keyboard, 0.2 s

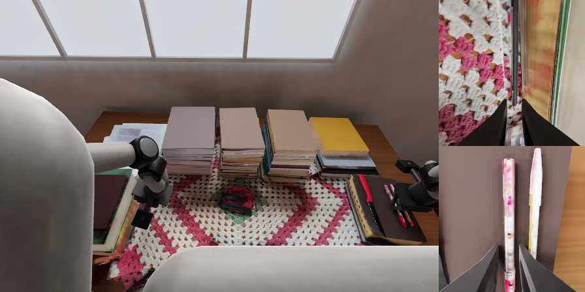R 539 594 322, 2 99 16, 99 0 -12, 20. L -223 605 341, -46 89 7, -88 -46 11, 14. Base. Camera 672, 0 72 69, 100 0 0

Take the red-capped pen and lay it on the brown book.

R> w1 z4
